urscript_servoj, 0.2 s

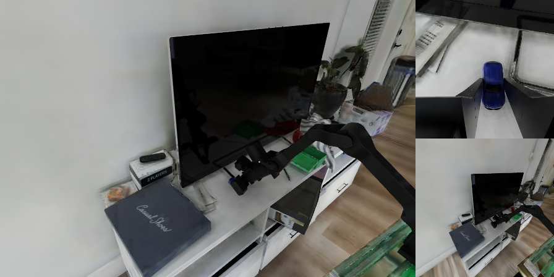R joints 17 149 88 10 -5 -6, 541 178 45, 58 27 -77, 41 -91 -1, 27. Camera -36 647 723, 74 -41 -53, -47 -88 2
servoj([0.2886, 2.5967, 1.5377, 0.1765, -0.0925, -0.1015])
rq_move(175)

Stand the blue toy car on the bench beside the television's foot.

servoj([0.3260, 2.5750, 1.4795, 0.2147, -0.0677, -0.0696])
rq_move(207)
